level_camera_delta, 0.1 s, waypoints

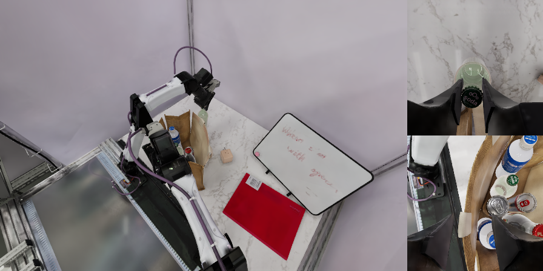R -169 578 336, -45 59 67, 83 0 56, 51. L 7 650 689, 38 83 41, 73 1 -69, 25. Camera 858, 0 80 60, 100 0 0

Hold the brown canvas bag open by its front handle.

R501500500500500499499 L501487501503499496475
